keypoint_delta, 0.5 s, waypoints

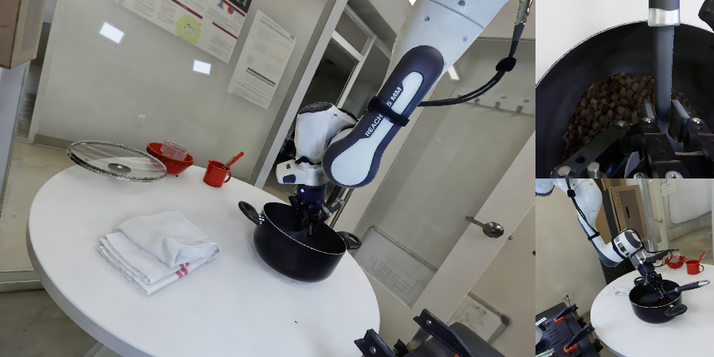R 232 242 670, 42 86 30, 73 -12 -67, 20. Camera 336, 10 23 97, 92 -40 0

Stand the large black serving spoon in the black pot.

R498510491510497490480503518
